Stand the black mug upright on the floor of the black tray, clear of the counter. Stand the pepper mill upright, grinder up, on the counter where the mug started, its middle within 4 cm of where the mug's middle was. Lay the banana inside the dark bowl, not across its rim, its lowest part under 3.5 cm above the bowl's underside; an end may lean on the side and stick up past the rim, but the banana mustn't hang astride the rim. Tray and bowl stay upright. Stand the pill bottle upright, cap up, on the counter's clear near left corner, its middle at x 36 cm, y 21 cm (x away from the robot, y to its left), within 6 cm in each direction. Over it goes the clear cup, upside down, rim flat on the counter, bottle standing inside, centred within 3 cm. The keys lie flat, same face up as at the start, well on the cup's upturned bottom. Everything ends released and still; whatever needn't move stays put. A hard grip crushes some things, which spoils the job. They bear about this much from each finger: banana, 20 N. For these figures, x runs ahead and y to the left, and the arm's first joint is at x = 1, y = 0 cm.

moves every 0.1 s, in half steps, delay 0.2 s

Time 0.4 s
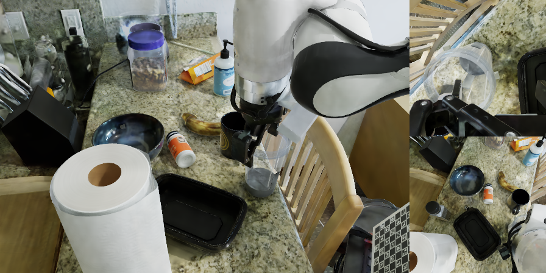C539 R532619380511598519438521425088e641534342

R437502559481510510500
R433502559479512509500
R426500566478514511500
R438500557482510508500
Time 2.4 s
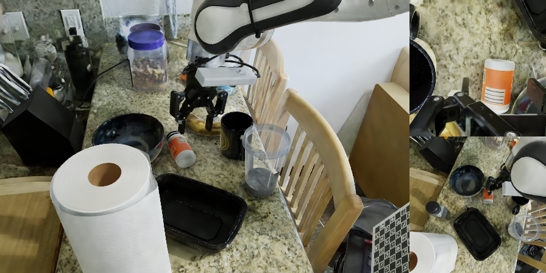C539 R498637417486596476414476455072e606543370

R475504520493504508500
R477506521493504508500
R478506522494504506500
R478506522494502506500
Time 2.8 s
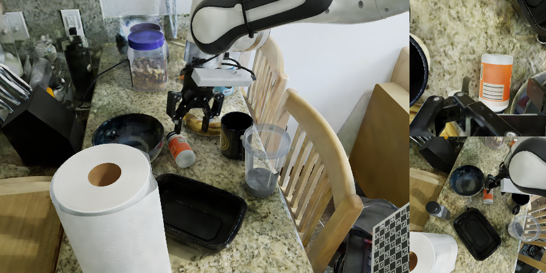C539 R495638418484595474413473458072e604544372

R478504520496502507500
R481500517496500507500
R485498515497500505500
R489494512
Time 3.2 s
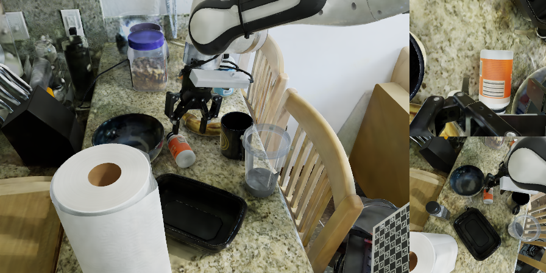C539 R494640419482594472413472460072e602546373

R489492512
R490492510
R490492510
R492494509
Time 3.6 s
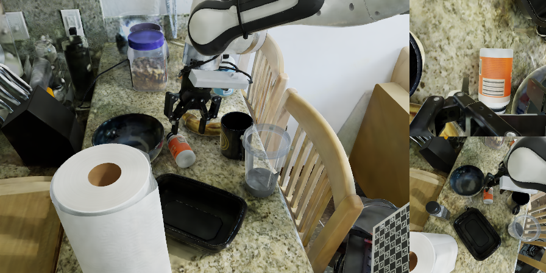C539 R493641420482594472413471460072e602546374

R496498507
hold
hold
hold
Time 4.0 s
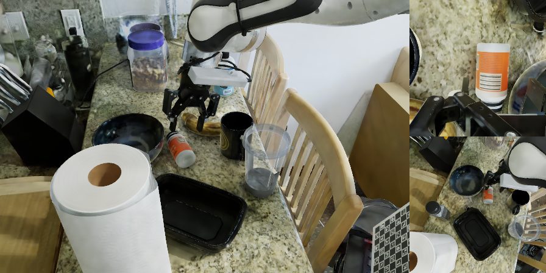C539 R492640421480594472414469460072e601546375

R502498497
R502498497
R502498497
R502498497
R502498497
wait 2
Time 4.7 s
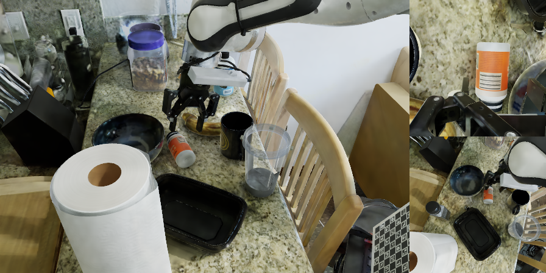C539 R492640421480594471414469460072e601547375

R501516487
R498532476500504500500
R495554465
R492572461502506501500
R490572469503506502500
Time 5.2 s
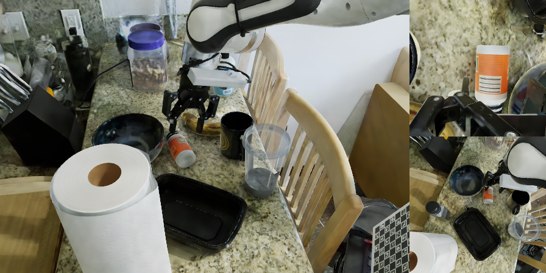C539 R492641420480593470414469460072e601547375

R489566475503506502500
R493548484503506502500
R494536490
R497522494
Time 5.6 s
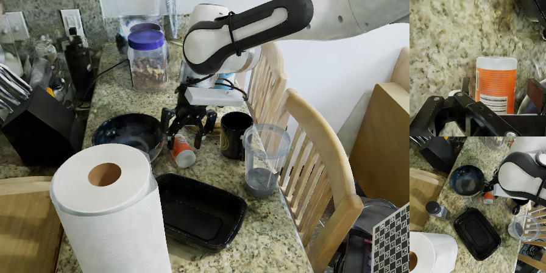C539 R490651415481593470413469461072e599548375

R498512495
R498508495
R498506495
R498506495
